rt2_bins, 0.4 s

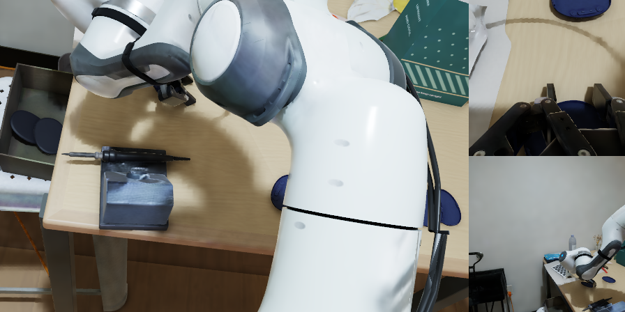R 633 -180 14, -14 -67 -73, -98 21 0, 43. Camera 39 193 867, 42 -40 -82, -34 -90 26

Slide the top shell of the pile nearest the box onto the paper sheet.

0 130 148 124 128 128 99 133
